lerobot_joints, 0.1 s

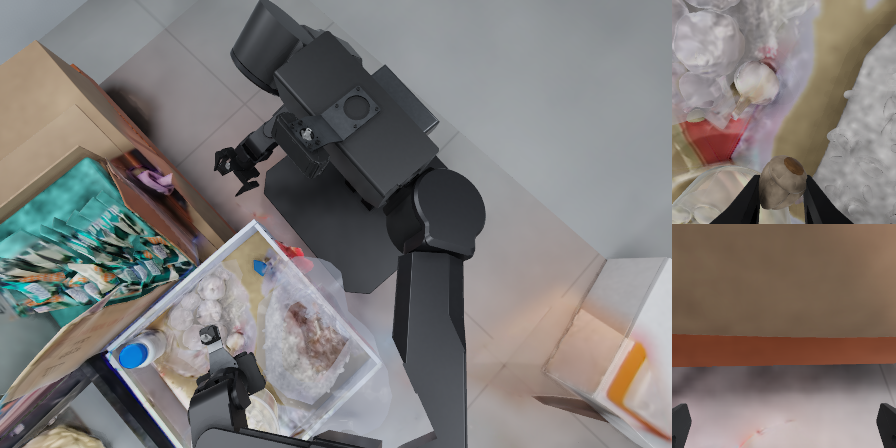R joints 34 8 -3 -110 0 -3 21, 360 -268 -191, 83 -9 -56, -1 -99 16, 99. L joints 111 -39 -119 89 78 -57 -52, 547 184 114, 1 -11 -99, -96 27 -4, 24. Torso joints 200. Base. Camera 288 168 801, -10 -11 -99, -76 65 0
{"right_j1.pos": 34.1, "right_j2.pos": 8.1, "right_j3.pos": -2.6, "right_j4.pos": -110.2, "right_j5.pos": 0.1, "right_j6.pos": -2.9, "right_j7.pos": 20.8, "right_grip.pos": 99, "left_j1.pos": 111.0, "left_j2.pos": -38.7, "left_j3.pos": -118.6, "left_j4.pos": 89.4, "left_j5.pos": 78.5, "left_j6.pos": -57.1, "left_j7.pos": -52.4, "left_grip.pos": 24, "t1.pos": 200.0, "forward.pos": 0.0, "left.pos": 0.0, "turn_left.pos": 0.0}

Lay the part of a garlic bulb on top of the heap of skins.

{"right_j1.pos": 34.1, "right_j2.pos": 8.1, "right_j3.pos": -2.6, "right_j4.pos": -110.2, "right_j5.pos": 0.1, "right_j6.pos": -2.9, "right_j7.pos": 20.8, "right_grip.pos": 99, "left_j1.pos": 110.9, "left_j2.pos": -44.2, "left_j3.pos": -116.9, "left_j4.pos": 94.4, "left_j5.pos": 80.9, "left_j6.pos": -55.2, "left_j7.pos": -55.8, "left_grip.pos": 18, "t1.pos": 200.0, "forward.pos": 0.0, "left.pos": 0.0, "turn_left.pos": 0.1}
